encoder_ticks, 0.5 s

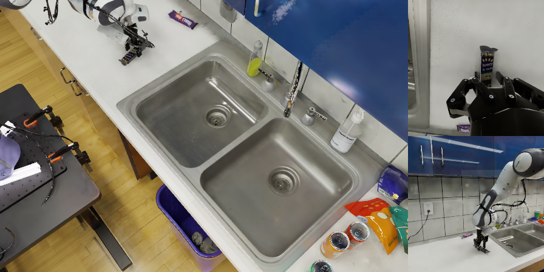R joints 14 44 -1 -103 1 148 -5, 624 154 17, 0 0 -100, -29 96 0, 58. Camera 165 -863 1118, 33 40 -86, 77 -64 0
2213,2554,2041,875,2056,3730,1986,58

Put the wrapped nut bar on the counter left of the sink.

2216,2455,2039,833,2056,3668,1993,80
